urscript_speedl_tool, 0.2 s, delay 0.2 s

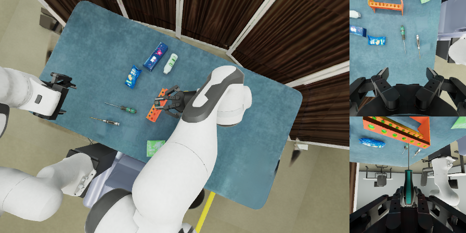R -53 650 84, -95 32 -3, 2 -3 -100, 24. L -368 565 88, 1 100 3, -40 3 -92, 85. Camera 888, 1 100 5, 100 -1 0

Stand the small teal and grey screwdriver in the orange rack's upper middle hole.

speedl(in_tool([0.001, 0.000, 0.003, 0.02, -0.01, -0.01]), a=5) # right
rq_move(255) # right
speedl(in_tool([0.000, 0.000, 0.000, 0.00, 0.00, 0.00]), a=5) # left
rq_move(0) # left
